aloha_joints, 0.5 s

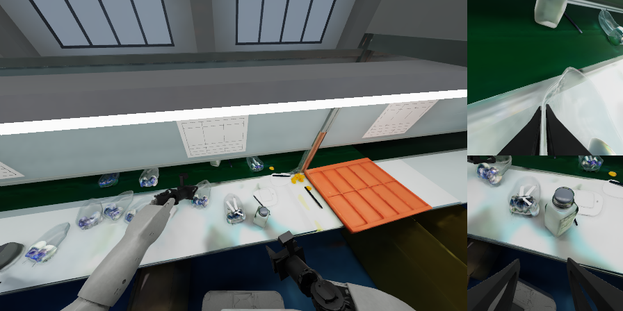R joints 3 -62 58 142 -54 -20 -51, 295 -96 136, 71 32 -62, 41 -91 0, 59. L joints -1 37 -13 -94 51 35 7, 600 279 39, 69 -43 -59, -27 -90 34, 5. Torso joints -297. Base. Camera 158 60 740, 71 0 -70, 0 -100 0
[-0.016, 0.644, -0.219, -1.644, 0.889, 0.615, 0.124, 0.06, 0.053, -1.078, 1.016, 2.485, -0.943, -0.352, -0.891, 0.66, -0.297, 0.000, 0.000, 0.000]

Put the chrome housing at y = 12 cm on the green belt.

[0.064, 0.593, -0.213, -1.563, 0.894, 0.611, 0.056, 0.00, 0.054, -1.077, 1.015, 2.485, -0.943, -0.352, -0.891, 0.65, -0.297, 0.000, 0.000, 0.000]
